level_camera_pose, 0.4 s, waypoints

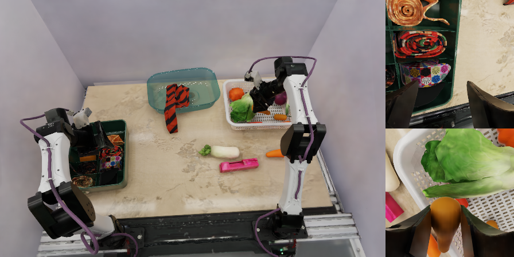R 262 803 581, -53 83 16, 48 14 87, 39. L -353 796 385, 29 86 42, 90 -39 17, 70. Camera 961, -1 86 51, 100 1 0
R566701395447583516548514587039 L412699346529586542590461517070

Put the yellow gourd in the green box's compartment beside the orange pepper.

R535689381424563515557554562026 L442689344557559558564425513069
